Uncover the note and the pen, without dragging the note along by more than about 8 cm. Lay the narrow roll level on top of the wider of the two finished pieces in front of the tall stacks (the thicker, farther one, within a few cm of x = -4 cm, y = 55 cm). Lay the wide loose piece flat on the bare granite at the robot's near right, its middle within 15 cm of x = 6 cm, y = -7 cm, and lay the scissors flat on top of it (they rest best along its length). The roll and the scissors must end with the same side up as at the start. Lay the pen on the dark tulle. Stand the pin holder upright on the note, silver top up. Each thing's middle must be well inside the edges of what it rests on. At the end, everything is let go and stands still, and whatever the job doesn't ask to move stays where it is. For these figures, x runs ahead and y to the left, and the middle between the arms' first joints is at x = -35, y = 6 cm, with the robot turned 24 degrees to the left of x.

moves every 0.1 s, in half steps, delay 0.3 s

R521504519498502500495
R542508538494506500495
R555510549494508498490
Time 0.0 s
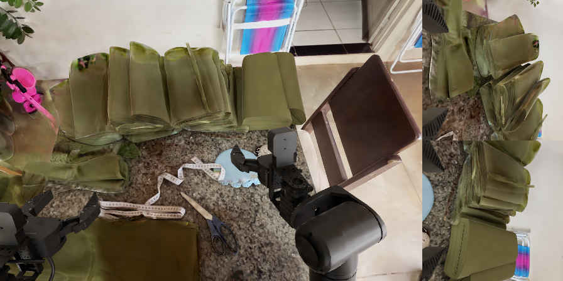C560 R531649338480555581597501524108e561645220 L416652301503555584600502495108e406641171

R553506553494506498492e535482550
R555508551494506498494e541478548
R561506554494508498491
R557508551494508500492
R555506551494508500494
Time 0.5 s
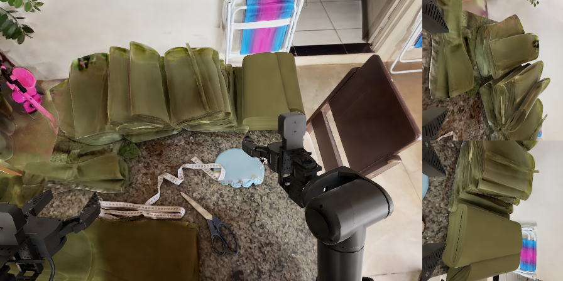C560 R541651347483560579598501520099e565643228 L416652301503555584600502495108e406641171

R536504532496506498500e529480526
R534502532496504498493e533476526
R548510543494504498493
R555508551494506500494
R532506532
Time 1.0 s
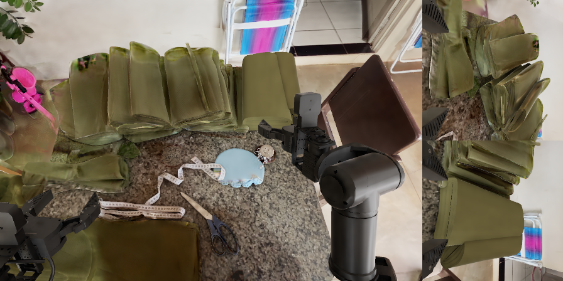C560 R553653358489564576599501514090e571638238 L416652301503555584600502495108e406641171

R532504532496504498492
R538508538494506498493
R544504541496506500494e528464532
R532504534496504500500e531466524
R537506526496504498495
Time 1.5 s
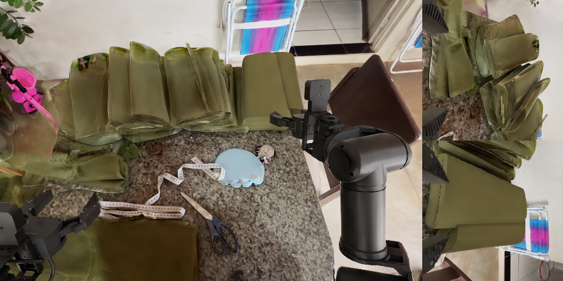C560 R563656368492567574600500510081e576632246 L416652301503555584600502495108e406641171

R523504521498502498495
R519504517
R513502513498502500500
R513502511
R513500511
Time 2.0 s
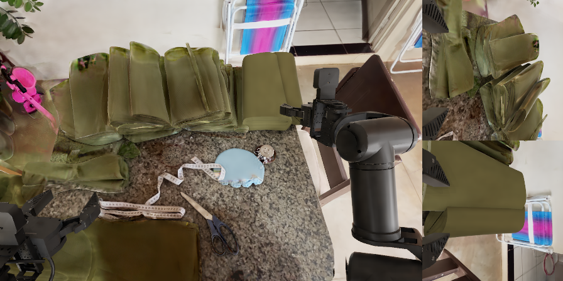C560 R571657375495569572600500507074e580626252 L416652301503555584600502495108e406641171

R513502511498502500500
R513502511
R508500508e514484507
R506500504e514486503
R508500500
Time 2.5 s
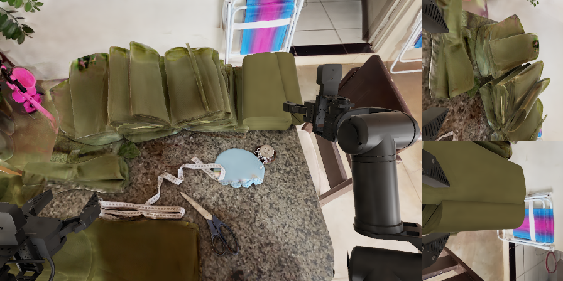C560 R574658378496570571600501505074e581623254 L416652301503555584600502495108e406641171

hold
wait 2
R501524516498510498500
R500546532498518498500
R484556535498512502500
R490548529500508502500
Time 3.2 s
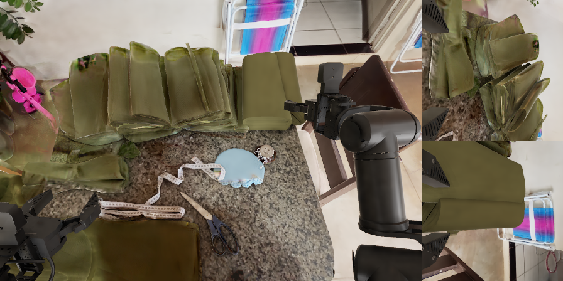C560 R576658379498570571600500503074e582622255 L416652301503555584600502495108e406641171

R495530520
R493528514
R495524516
R493524514
R493518512
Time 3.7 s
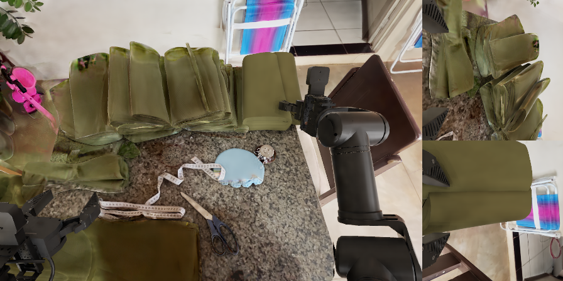C560 R576669386505571571600499494074e575623259 L416652301503555584600502495108e406641171

R494514508
R494512506
R494512508
R495514510
R496514508
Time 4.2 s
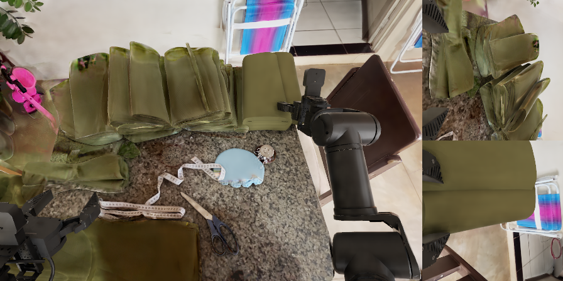C560 R576673389505571571600499494074e573622261 L416652301503555584600502495108e406641171

R494510506
R494506502498500502460
R494504500500500502460
R494502500500500500460
R494502500500498500460
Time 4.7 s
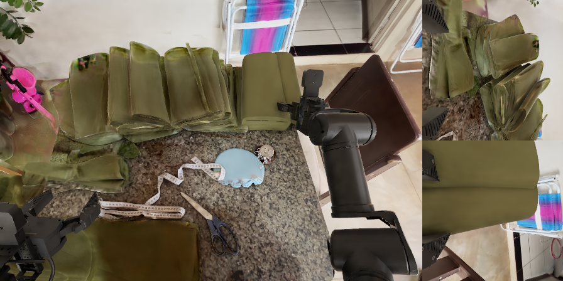C560 R576676391505571570600499494069e572622263 L416652301503555584600502495108e406641171

R494502500500498500460
R496502500500500500460
hold
hold
hold
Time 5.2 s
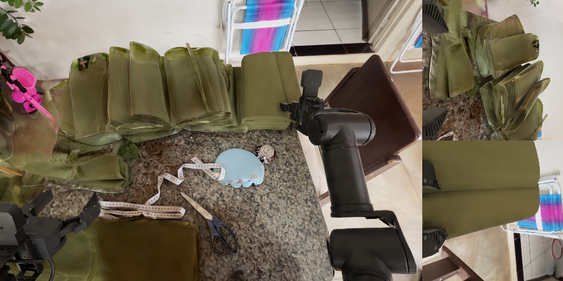C560 R575676391505571570600500494052e572622263 L416652301503555584600502495108e406641171

hold
R500470492
R501440484
R505406480
R507390474
R486390471502494500490
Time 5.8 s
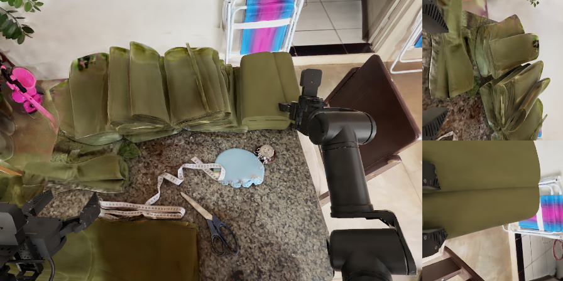C560 R574673389504572570600500494052e572622262 L416652301503555584600502495108e406641171

R466396468502488500490
R451422473504482500490
R445450477504478500490
R443468473502478500490
R467480484500486498490e528484494
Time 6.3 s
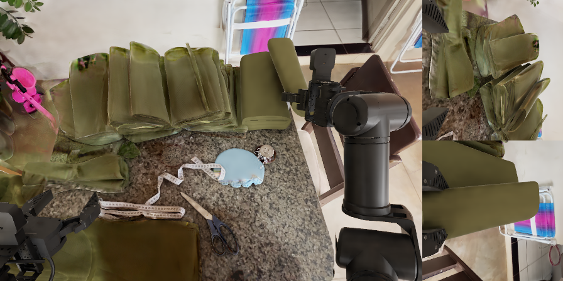C560 R569650381500572570600500501052e575620262 L416652301503555584600502495108e406641171

R465484484500486498490e532480494
R459482478500482498490
R441476475502478500490
R461484484500486498490
R461486484500486498490e524480499
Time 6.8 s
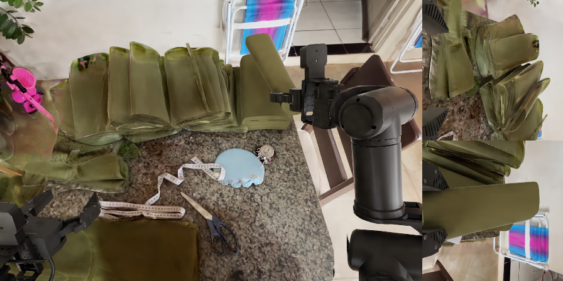C560 R555643375487571569598500518052e580618261 L416652301503555584600502495108e406641171

R445480479500482500490e530472500
R447478475500480498490
R465482486502486498490
R461482486502486498490
R447480479502482498490e522470505
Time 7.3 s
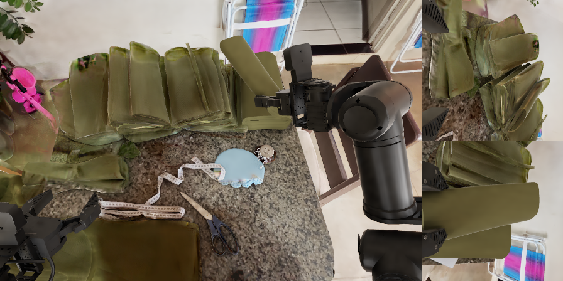C560 R541639369476571566594501534052e584614261 L416652301503555584600502495108e406641171

R435474474502478500490e526462507
R469484484500486498490
R461484484500486498490
R447480479500482498490
R431476474502476500490e511466513
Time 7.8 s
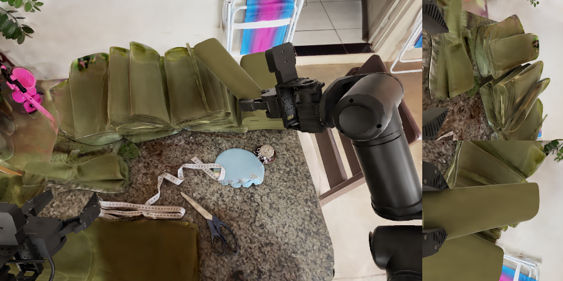C560 R528635364466571562588501548052e587609262 L416652301503555584600502495108e406641171

R455482485502484500490e522462505
R465490486500486498490
R447488481500482500490
R437484476502478500490
R455488483502484500490e503474512
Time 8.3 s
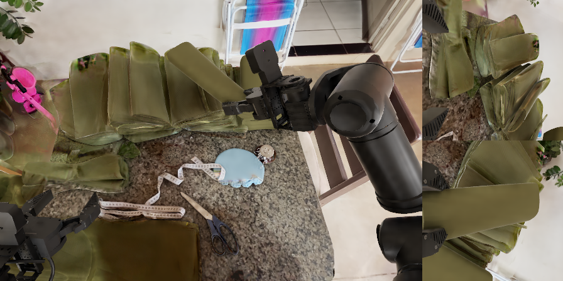C560 R515631358457571555579500561051e588604265 L416652301503555584600502495108e406641171

R457490485500486498490e503470514
R449492481500482498490
R433488478502478500490
R455490485502486500490
R453492485500484500490
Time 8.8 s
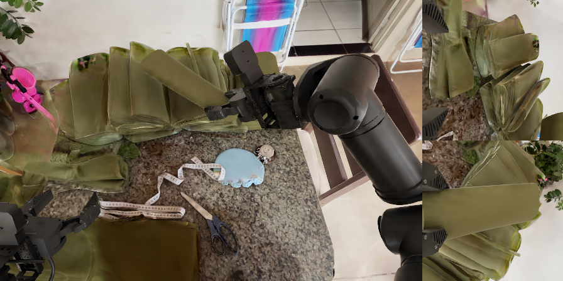C560 R502629353449571548568500573051e587599269 L416652301503555584600502495108e406641171

R441494481500480500490e485478519
R431494478500478500490e481476523
R457496487500486500490
R455498489502486500490
R443500485502480500490
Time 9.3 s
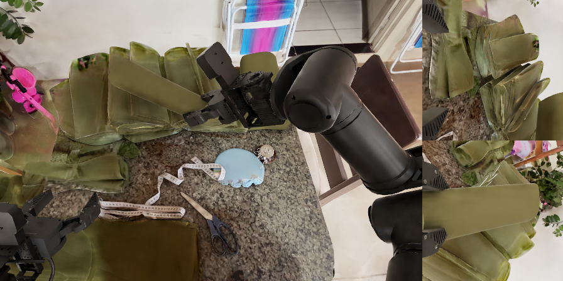C560 R487628347441571538554501584051e582597273 L416652301503555584600502495108e406641171

R429500478500478500490
R455498487500488500490
R455500487500486500490
R443504487500480500490
R429506480500478500490
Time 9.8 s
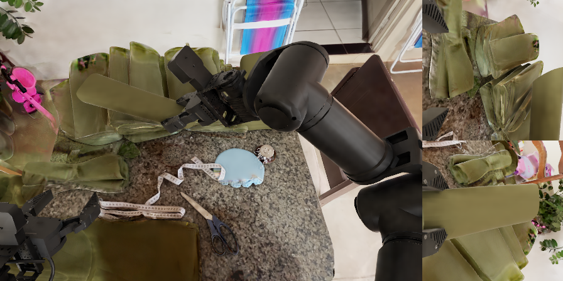C560 R473628343435571528540500591051e576594278 L416652301503555584600502495108e406641171

R457504489502486500490
R457502489502486500490
R443506487500482500490
R429506480500478500490
R457504489500486498490
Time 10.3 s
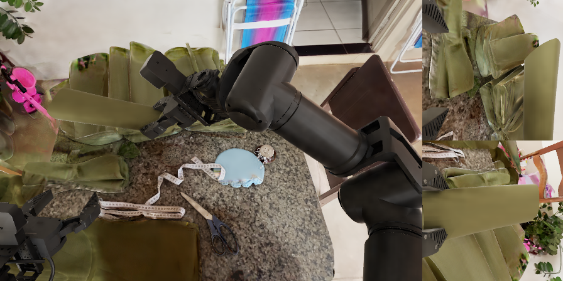C560 R459629339432571518526500597051e569593282 L416652301503555584600502495108e406641171

R457504489500486498490
R443506487500482500490
R429508480500478500490
R457506489502488500490
R460516494502490500490
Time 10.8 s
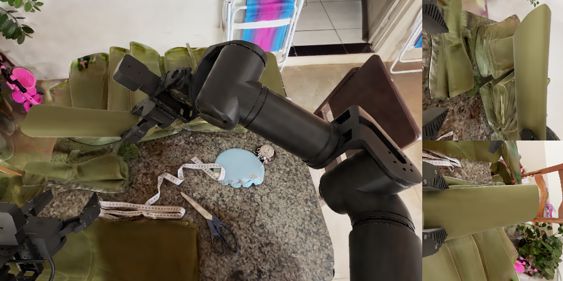C560 R445631334430571506510501600051e559591285 L416652301503555584600502495108e406641171

R448528491500484500490
R437536482498480500490
R464520494500490500490
R476534499
R474548500
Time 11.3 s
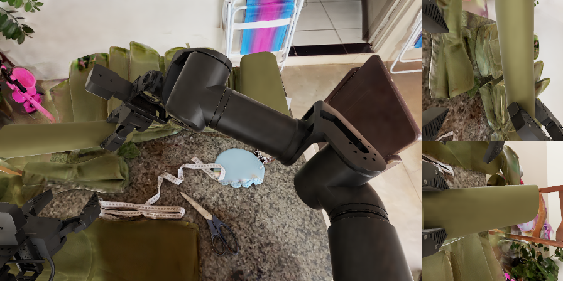C560 R431636330429571495494500600051e548590287 L416652301503555584600502495108e406641171

R470558492
R476546497
R482536501
R488530501
R492526502
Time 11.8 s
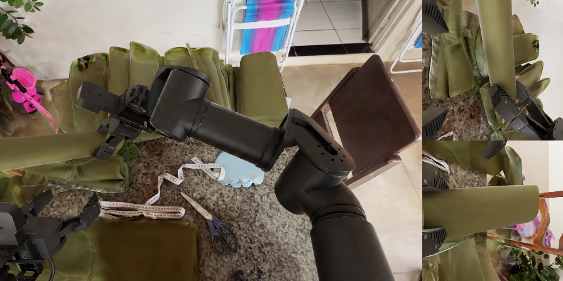C560 R423645329429571493491500600051e541594286 L416652301503555584600502495108e406641171

R494522502
R494518502
R494516502
R496514502
R496514504
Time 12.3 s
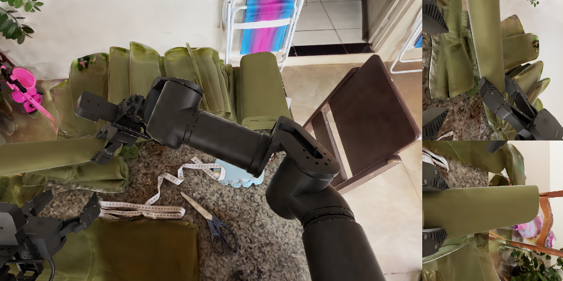C560 R420652328429571493491501600051e537597285 L416652301503555584600502495108e406641171

R496514504
R498508502
hold
hold
hold
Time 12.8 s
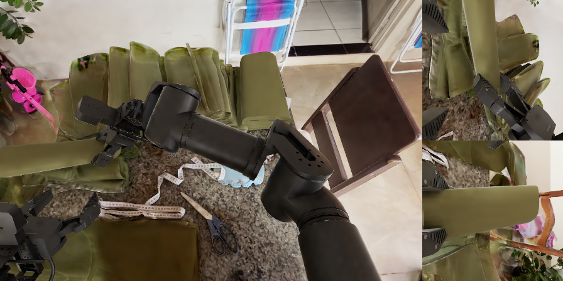C560 R418655328429571493491501600051e535598285 L416652301503555584600502495108e406641171

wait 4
R500516502
R500528502
R502530498
R500524498
R500520498
R500520496
